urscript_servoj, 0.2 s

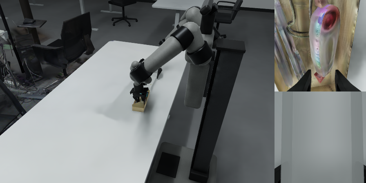R joints -43 73 -77 -90 13 -16 -41, 312 -283 20, 0 50 -87, 100 -1 0, 74. L joints -53 28 -85 -109 13 76 -43, 287 59 32, -19 10 -98, -98 -6 19, 27. Camera -34 1058 870, 27 -77 -58, -95 -33 0
servoj([-0.7550, 1.2765, -1.3486, -1.5654, 0.2273, -0.2741, -0.7177]) # right
rq_move(44) # right
servoj([-0.9191, 0.4937, -1.4897, -1.8953, 0.2273, 1.3214, -0.7531]) # left
rq_move(178) # left

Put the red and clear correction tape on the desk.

rq_move(62) # right
servoj([-0.9265, 0.4856, -1.5085, -1.8733, 0.3052, 1.3077, -0.6989]) # left
rq_move(180) # left
